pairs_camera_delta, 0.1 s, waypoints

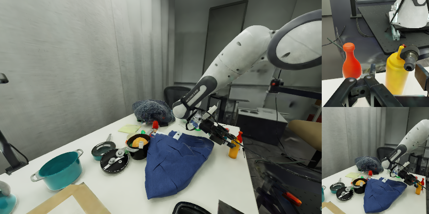R 353 175 504, 72 51 -48, -66 25 -71, 62. Camera 410, -1 -94 -33

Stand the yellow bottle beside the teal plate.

position x=-31 y=-51 z=+4 rotation rx=+0.6 ry=-0.1 rz=+0.3 grip=+26
